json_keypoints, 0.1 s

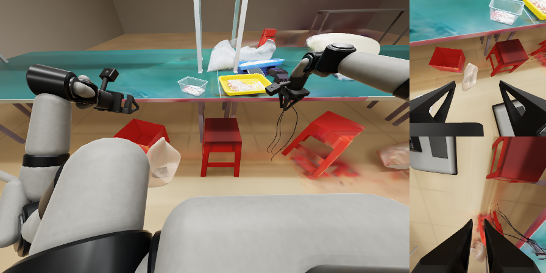R 542 -285 96, 0 -1 -100, 99 15 -1, 21. L 520 381 132, 69 -15 -70, -21 -98 0, 89. Base. Camera 63 63 424, 69 0 -72, -1 -100 -2
{"right": {"points": [542.9, -284.1, 215.8, 521.9, -288.0, 96.0, 562.8, -281.9, 95.7]}, "left": {"points": [436.2, 398.6, 216.7, 508.0, 327.3, 132.3, 531.0, 433.9, 132.2]}, "base": [0.0, 0.0, 0.000]}

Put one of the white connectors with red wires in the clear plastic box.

{"right": {"points": [542.6, -283.9, 215.6, 521.4, -287.8, 95.7, 562.8, -281.6, 95.5]}, "left": {"points": [436.3, 398.6, 216.7, 508.0, 327.1, 132.3, 531.2, 433.5, 132.2]}, "base": [9.9, 2.3, 0.000]}
